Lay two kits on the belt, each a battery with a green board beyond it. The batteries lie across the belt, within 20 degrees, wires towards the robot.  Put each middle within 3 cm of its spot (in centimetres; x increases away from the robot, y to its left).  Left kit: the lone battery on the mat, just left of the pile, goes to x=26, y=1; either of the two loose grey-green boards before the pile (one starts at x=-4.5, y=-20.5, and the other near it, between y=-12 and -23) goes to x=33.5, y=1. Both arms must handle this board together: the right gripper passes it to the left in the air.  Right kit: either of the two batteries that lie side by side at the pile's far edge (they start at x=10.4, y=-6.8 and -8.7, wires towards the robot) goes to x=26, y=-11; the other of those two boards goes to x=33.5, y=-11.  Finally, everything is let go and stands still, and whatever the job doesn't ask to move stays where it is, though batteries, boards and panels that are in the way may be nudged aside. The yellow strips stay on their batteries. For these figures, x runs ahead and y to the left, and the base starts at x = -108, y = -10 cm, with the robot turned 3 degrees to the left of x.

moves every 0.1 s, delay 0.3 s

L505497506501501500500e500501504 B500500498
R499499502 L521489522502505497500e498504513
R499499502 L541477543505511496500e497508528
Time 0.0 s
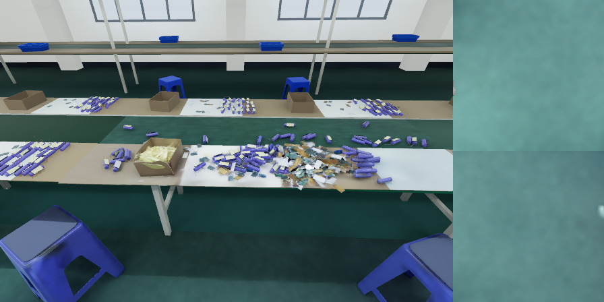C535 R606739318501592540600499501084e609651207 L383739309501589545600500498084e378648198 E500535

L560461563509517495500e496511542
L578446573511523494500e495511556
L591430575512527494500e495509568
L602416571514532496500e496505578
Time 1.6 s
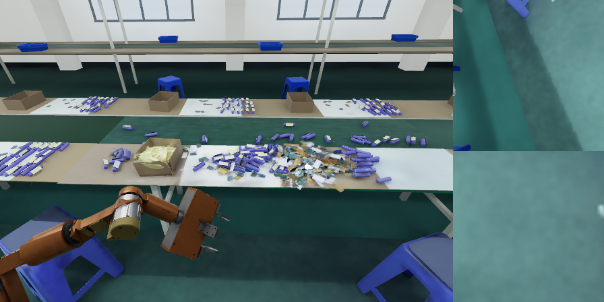C535 R606739318501592540600499501084e609651207 L493637341560579513447552433084e373612310 E500535

L460494486506523519500e492444521
L463494490504518516500e492452515
L467495493502513514500e494462510
L475496495500509510500e496473506
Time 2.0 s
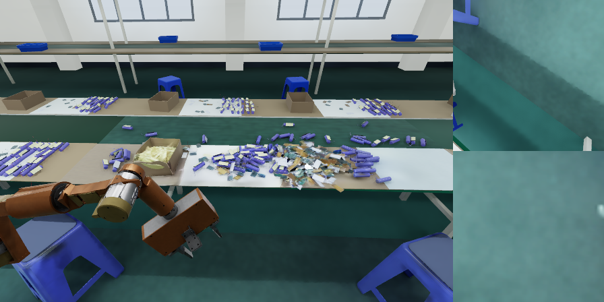C535 R606739318501592540600499501084e609651207 L478634333536593505411536471084e371586324 E500535

L486498495499505505500e497485503
L495500496e498495501
L499501497
L499501497
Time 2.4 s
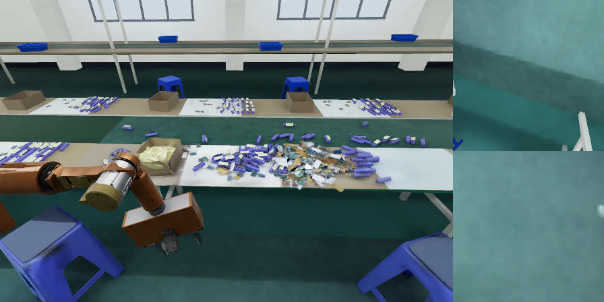C535 R606739318501592540600499501084e609651207 L467632331522597504404522485084e368573328 E500535

L499501496
L500501496
L500501497
L500501498
hold
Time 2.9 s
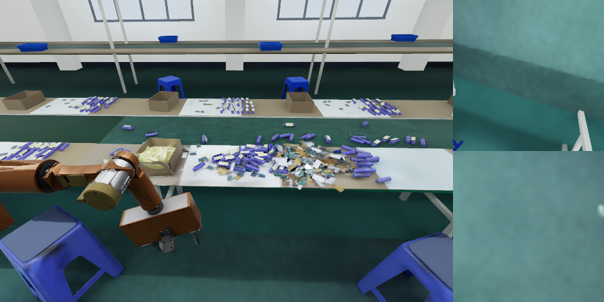C535 R606739318501592540600499501084e609651207 L467632331522598503403522485084e368572328 E500535

hold
R505499501e503500500
R518493504501501500500e513499500
R537485508503503500500e526497500
R554476513504504499500e538494500
R566465516505503499500e549490502
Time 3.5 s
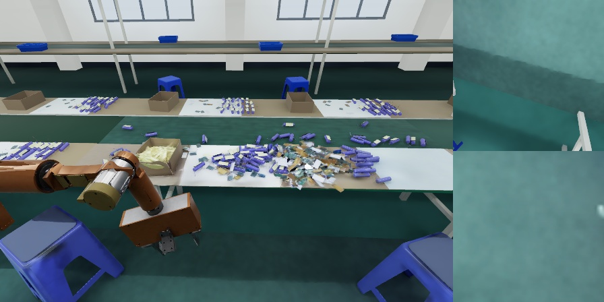C535 R608737320500591541600500500084e613651207 L467632331522598503403522485084e368572328 E500535

R572452520506502500500e559485502
R574440523507501500500e566478503
R572427526509500499500e570471504
R563416526509497499500e572463506
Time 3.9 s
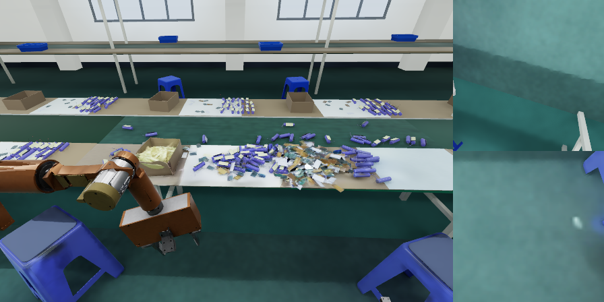C535 R635722326503588548600500495084e632646208 L467632331522598503403522485084e368572328 E500535

R549407526509494499500e572455509
R534401525508491499500e569447511
R517399522507488499500e565440515
R500401518506485499500e558436517
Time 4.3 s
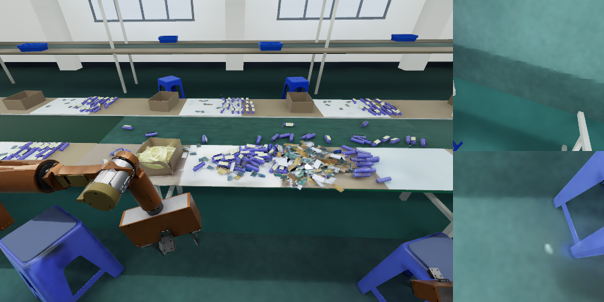C535 R661686338501580560600500499084e661630211 L467632331522598503403522485084e368572328 E500535

R483407512504483499500e551433520
R470415506502483499500e543432523
R461426499500482499500e534434524
R457439493498482498500e526438524
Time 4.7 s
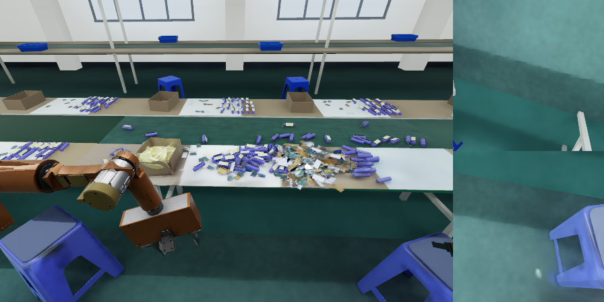C535 R662643346487575565598499520084e686605217 L467632331522598503403522485084e368572328 E500535

R456451488497483498500e519443524
R459462486496485498500e513451521
R466473486496488498500e508461518
R475482489497491499500e504472513
